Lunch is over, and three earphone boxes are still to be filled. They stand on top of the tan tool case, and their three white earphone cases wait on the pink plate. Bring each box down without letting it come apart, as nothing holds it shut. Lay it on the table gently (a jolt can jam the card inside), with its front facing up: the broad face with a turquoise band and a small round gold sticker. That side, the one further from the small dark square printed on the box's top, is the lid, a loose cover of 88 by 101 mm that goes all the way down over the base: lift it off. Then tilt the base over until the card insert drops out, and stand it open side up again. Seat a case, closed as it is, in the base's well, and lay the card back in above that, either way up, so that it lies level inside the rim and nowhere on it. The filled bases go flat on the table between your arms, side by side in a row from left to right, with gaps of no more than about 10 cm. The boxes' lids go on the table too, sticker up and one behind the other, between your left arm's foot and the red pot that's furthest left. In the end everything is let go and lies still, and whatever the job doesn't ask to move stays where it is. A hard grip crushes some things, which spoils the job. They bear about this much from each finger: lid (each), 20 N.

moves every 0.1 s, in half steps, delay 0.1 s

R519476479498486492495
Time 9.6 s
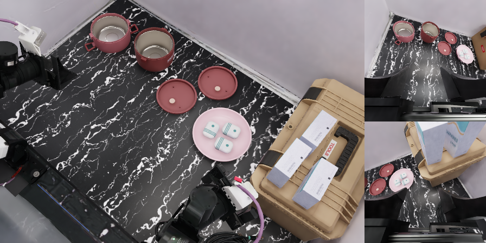C563 R541729315577530556554514417092 L418723406561539569579477443092

R537450458497474484495
R551428443497464476490
R543408449496452470490
R529404486496440468490
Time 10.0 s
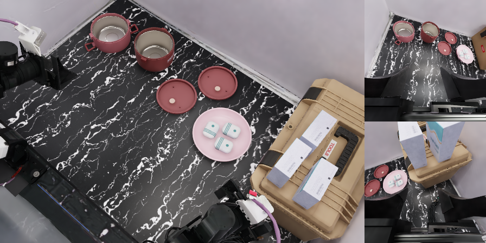C563 R549726305578529556556511418083 L418723406561539569579477443092

R527410508496438470490
R518438535497450476490
R513456543499462482492
R506458540501476482500
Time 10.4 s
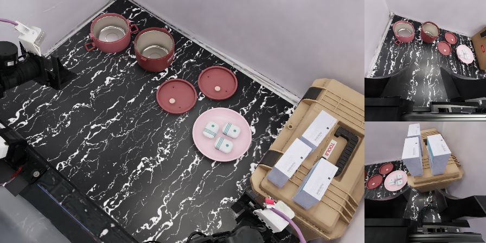C563 R556719302567526570571506430069 L418723406561539569579477443092

R506448532503486480500
R512444529505490480500
R516450525505494482500
R519454521505496482500
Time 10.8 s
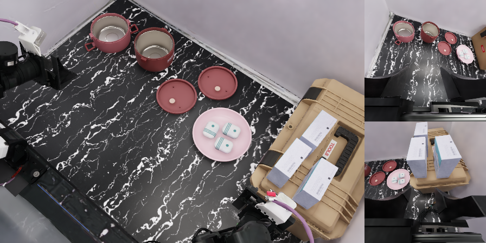C563 R557719306562526574576505435067 L418723406561539569579477443092

R519454519503498484500
R517452513503498484500
R515452509505500484500
R510456505505500484500
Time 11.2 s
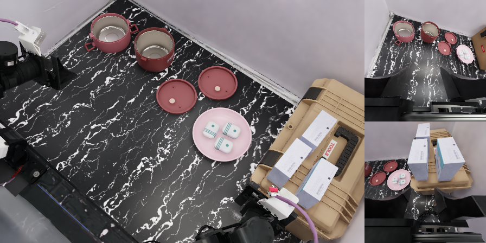C563 R558719308560525576577505437067 L418723406561539569579477443092

R510458503503500484500
R508460503503500486500
R508462503503500486500
R508464503503500488500
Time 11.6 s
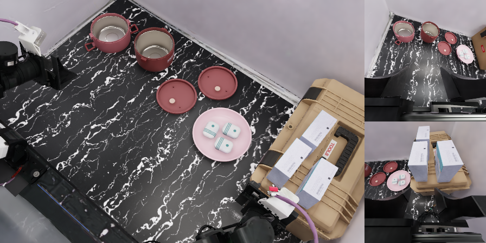C563 R558718309561524576577504437067 L418723406561539569579477443092

R506472502503500490500
R502486502
hold
hold
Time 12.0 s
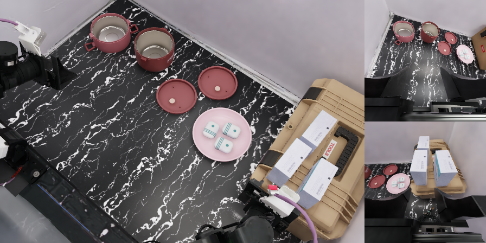C563 R559713309562519576578501437067 L418723406561539569579477443092

R500504498
R500504498
R500504498
R500504498
R500504498
R500504498
R500504498
R498504500
R498504500
R498504500
R500504498
R498504500
R498504500
R498504500
R501508514511502491500
R504514530523504481500
R506516536529506476500
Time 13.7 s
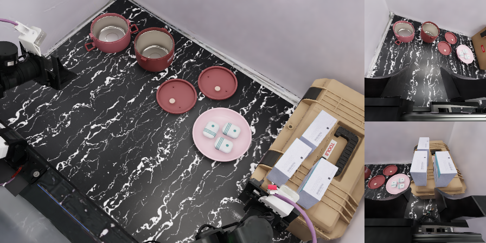C563 R559714310562517576578500437067 L418723406561539569579477443092

R512502535531506476500
R522474525527508478500
R523468519521506483500
R521480515513506489500
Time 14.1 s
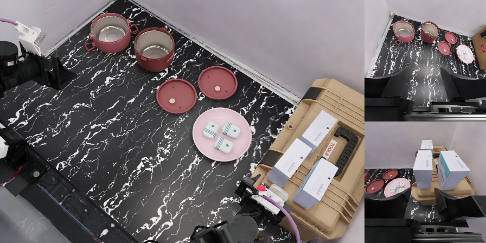C563 R560718315564505577577500436067 L418723406561539569579477443092

R517494513510504495500
R521506521506502500500
R528514528
R532516536
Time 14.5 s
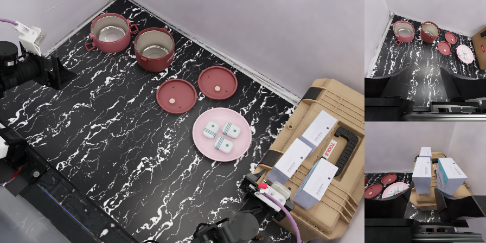C563 R563717317565500576576499435067 L418723406561539569579477443092

R535508540506502500500
R526488528508504496500
R519472517509504491500
R512460507509504489495
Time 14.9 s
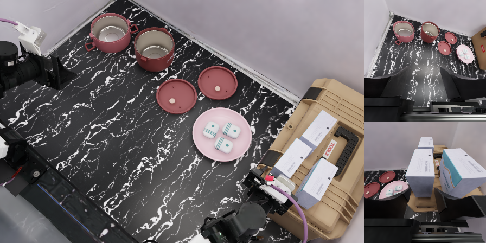C563 R566724322564505576577501436067 L418723406561539569579477443092

R508458503509502491495
R506466506508502494490
R506470506508500494490
R504476504508500496490
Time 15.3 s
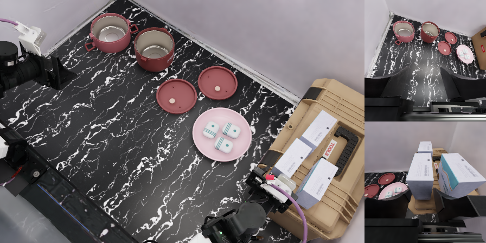C563 R567721322565502576576500435058 L418723406561539569579477443092

R502486504506500498490
R502496502502500500490
R502502502500500502490
R500502500500500502490
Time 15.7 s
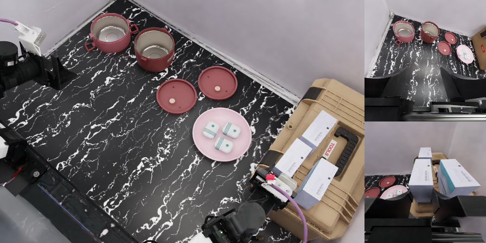C563 R567718323565498576576500435046 L418723406561539569579477443092

R500502500500500502495
R500504500500500502495
R498486496498500500495
R494470494498500500505
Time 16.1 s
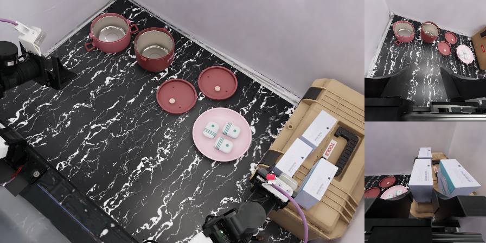C563 R568718323565498576576500435046 L418723406561539569579477443092

R485458485
R476448473
R464444462
R459446454
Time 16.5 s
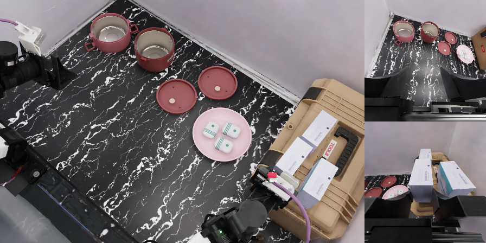C563 R566715322565500576576501435046 L418723406561539569579477443092

R449468479501494510500
R436490508499488522500
R426506535498484534500
R421518545497482540500
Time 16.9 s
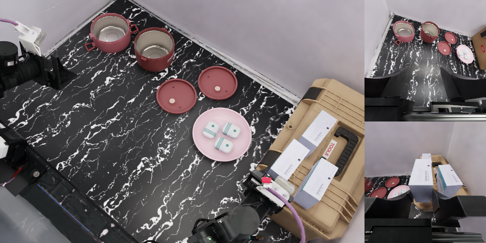C563 R560708319564501577576504436046 L418723406561539569579477443092

R420520541497484542500
R426516533497488542500
R426514531497490542500
R426512533499490540500
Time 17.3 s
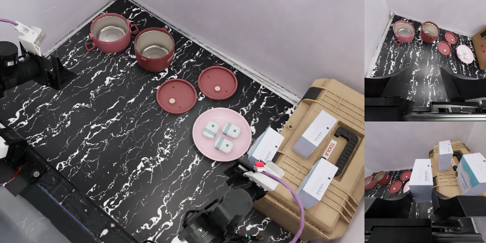C563 R547711328554515583581519444046 L418723406561539569579477443092

R426512533499490540500
R428516533499490542500
R430516534497490542500
R432516536497490542500
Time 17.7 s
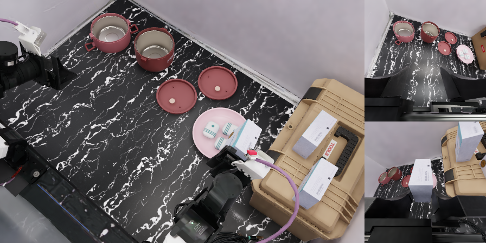C563 R535712334544525586580534450046 L418723406561539569579477443092

R436514536497490540500
R444512530498492536500
R453508523498494530500
R469504512499498520500
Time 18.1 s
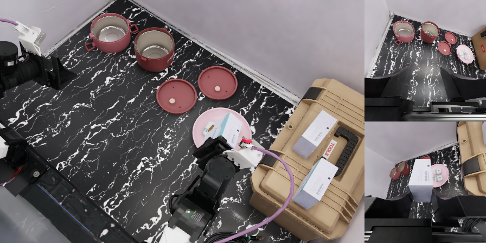C563 R525715340533534588575548454046 L418723406561539569579477443092

R475500510501498516500
R477498509501498514500
R477496511501496512500
R479496511501496510500
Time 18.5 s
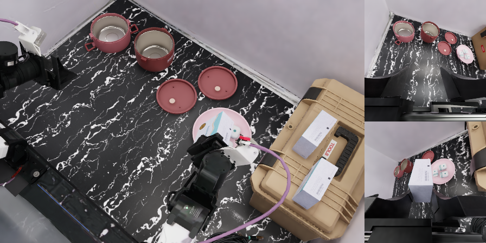C563 R521716343528538588571554454046 L418723406561539569579477443092

R481494509501496510500
R481494509501496510500
R481494509503496510500
R483494509502496508500
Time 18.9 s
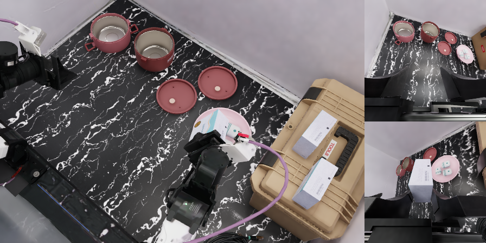C563 R519716344525539588568557455046 L418723406561539569579477443092

R486496505
R490494503
R494494500
R496494500
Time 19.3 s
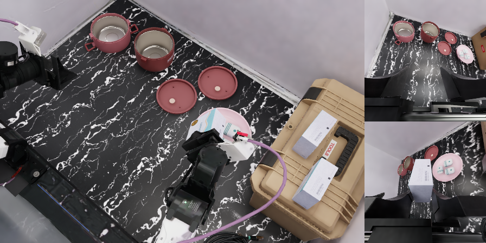C563 R517716345524540589567559455046 L418723406561539569579477443092

R496494500
R496494500
R496494500
R496494500
R498494500
R498494498
R498496498
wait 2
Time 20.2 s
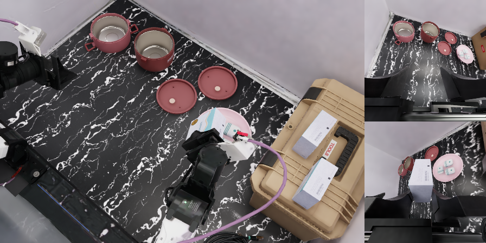C563 R517716345524539589567560456046 L418723406561539569579477443092

hold
R482522501501494510500
R464544502499490522500
R450566503498488532500
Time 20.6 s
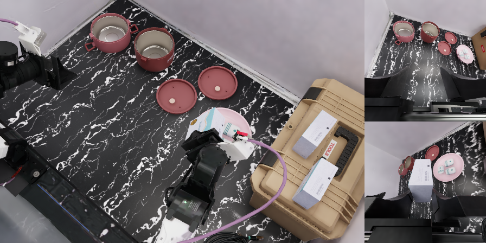C563 R516716345522539589567561457046 L418723406561539569579477443092

R440586506498486538500
R438588508499484542500
R438582508503484542500
R438574510505484542500
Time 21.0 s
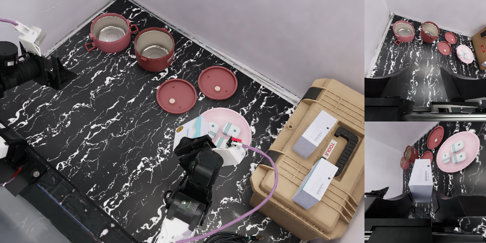C563 R509727345509545589558570459046 L418723406561539569579477443092

R439574512505484542500
R437576512503484542500
R439578514503484542500
R439580512503484542500
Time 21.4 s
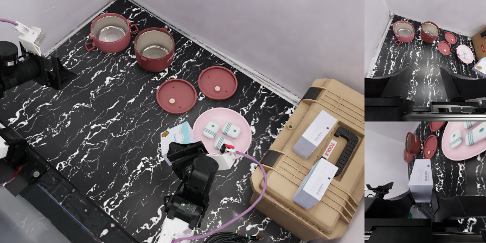C563 R500738346494545589546580462046 L418723406561539569579477443092

R438578510503484544500
R436576508503484544500
R436572508505484544500
R438568506506484540500
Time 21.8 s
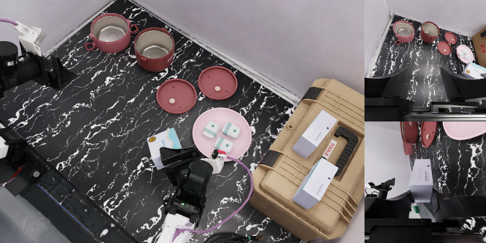C563 R492750348480544587531588463046 L418723406561539569579477443092

R440564506506484538500
R452556507508488530500
R462548506509490521500
R472534504509494513500
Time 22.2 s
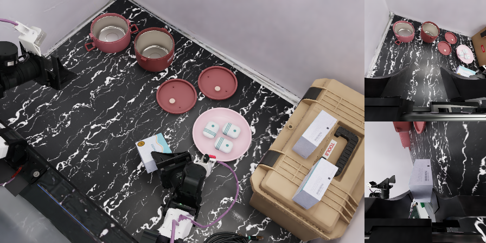C563 R484762349467541585518591463046 L418723406561539569579477443092

R480528499509496509500
R484524497508498505500
R488530493504498504500
R487530487
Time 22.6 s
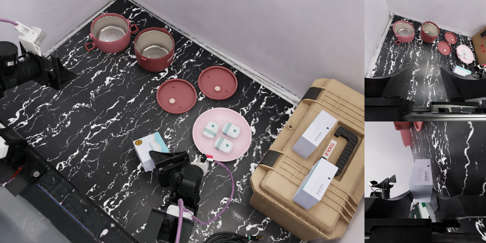C563 R483766352465536586515593467046 L418723406561539569579477443092

R489528485
R489528483
R489534483
R489532481
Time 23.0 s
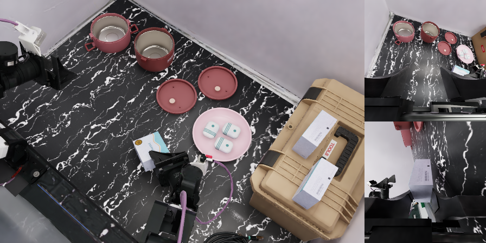C563 R483768353465535587515594469046 L418723406561539569579477443092

R489532481
R489530481
R489528479
R489526477494498504500
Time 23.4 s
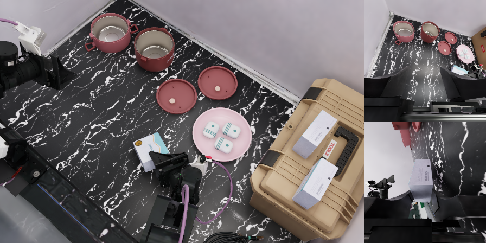C563 R482770353464535587515594469046 L418723406561539569579477443092

R491518479
R491518479
R491518479
R491518479
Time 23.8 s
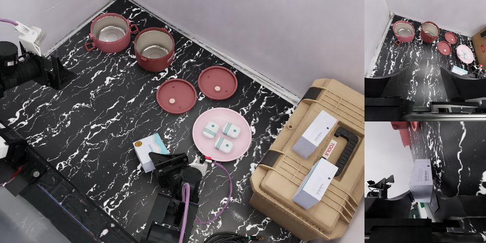C563 R482771352464534587515594469046 L418723406561539569579477443092

R491516481
R493512488
R496510492
R498510494
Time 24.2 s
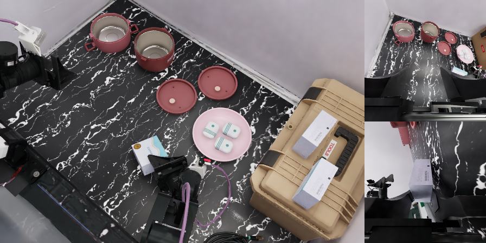C563 R481771351464534587515594469046 L418723406561539569579477443092

R498510494
R498510494
R498510494496500500514 L515510487504514506500
R498510494496500500514 L530518472509526513500
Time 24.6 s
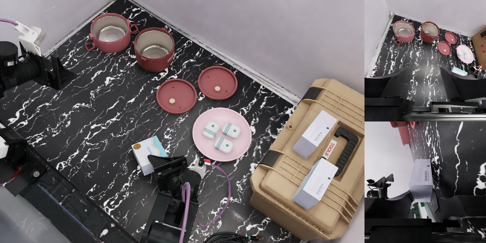C563 R481772351463534587514594469047 L418723406561539569579477443092

R500508496496500500538 L546528461511538519500
R500500502500502500527 L550530459515544521500
R500496504500502500519 L550530463517544523500
R502500504 L550526465519544521500
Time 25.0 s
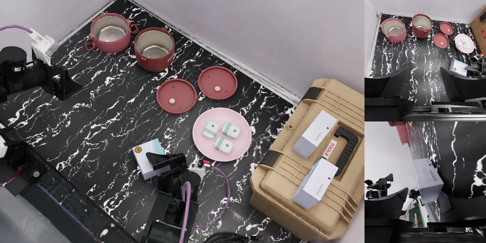C563 R481772350463535586514594468085 L424727400569544558569485429092

R509502489 L554522461521546519500
R515502477 L554520461521546517500
R520502467 L552522461519546517500
R521502459 L552520461519548517500
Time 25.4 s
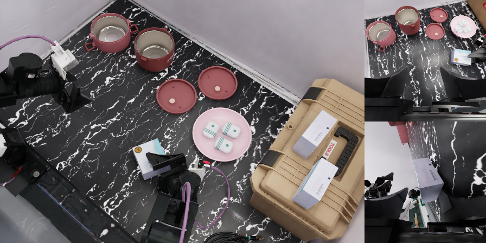C563 R481772349463535586513594468085 L431733393574550545553498415092

R522502461 L554518461519548517500
R518502463 L555520456519550517500
R516502465 L557516456521550515500
R514500467 L557508456521550513500
